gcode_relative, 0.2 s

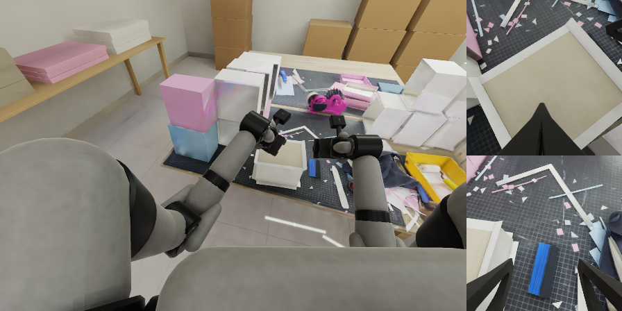R 576 -278 117, 71 -5 -70, -5 -100 2, 72. L 570 -87 135, 48 -45 -76, -70 -72 -1, 0. Base. Camera 63 60 604, 70 0 -72, 1 -100 0

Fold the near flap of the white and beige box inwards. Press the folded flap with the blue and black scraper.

T1 G91 G1 X-1.5 Y-1.4 Z-13.5 A0.8 B0.0 C-3.4 S73.4
T2 G91 G1 X1.1 Y-0.1 Z-2.0 A0.0 B0.1 C-0.2 S0.0
